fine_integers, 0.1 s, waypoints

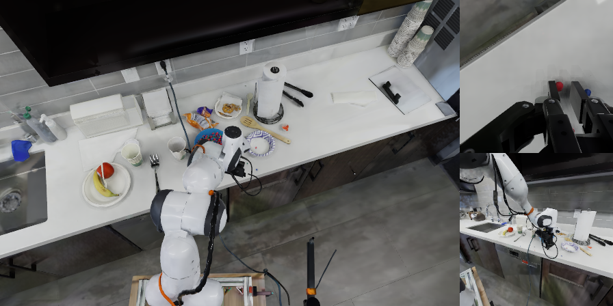R 567 -159 19, -1 2 -100, 26 96 2, 18. Camera -52 -147 1360, 47 -1 -88, -1 -100 0
56722,-15915,1859,-4137,-30980,-300,1836

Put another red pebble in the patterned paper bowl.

56184,-15988,1291,-4278,-31112,23,1790
